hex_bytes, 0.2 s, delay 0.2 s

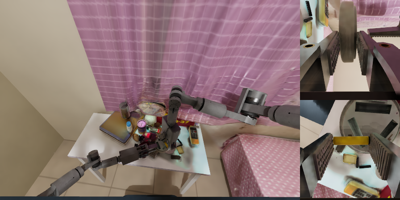R 96 644 328, 1 100 0, -41 0 91, 43. L 27 691 332, 95 0 32, -1 -100 1, 21. Base. Camera 825, 0 68 73, 100 0 0

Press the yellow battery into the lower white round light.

7FF7E088381F7DC81A873800800800800800800FFF800800808
